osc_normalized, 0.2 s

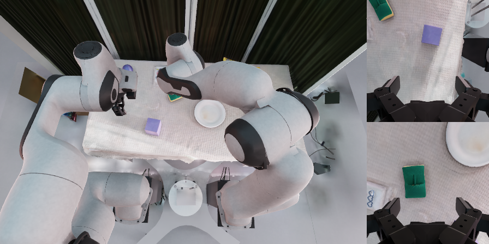R 501 52 169, 0 0 -100, -91 -43 0, 85. L 332 257 317, 2 -2 -100, -100 -3 -2, 85. Camera -1 10 1060, 33 1 -94, 5 -100 1

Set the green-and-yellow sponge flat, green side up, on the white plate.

[0.029, 0.050, -0.058, 0.000, 0.001, 0.012, -1.00, 0.000, 0.000, 0.000, 0.000, 0.000, 0.000, -1.00]
